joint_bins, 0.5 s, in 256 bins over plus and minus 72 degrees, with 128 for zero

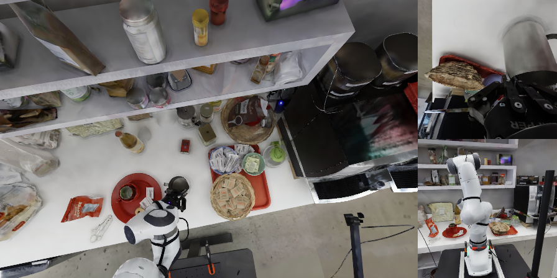R joints 50 18 -48 -144 -81 158 138, 494 -46 126, 36 -52 -77, 83 56 1, 7. Camera 456 -149 1209, 25 -4 -97, -15 -99 1

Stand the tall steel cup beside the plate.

129 123 128 127 130 125 124 86
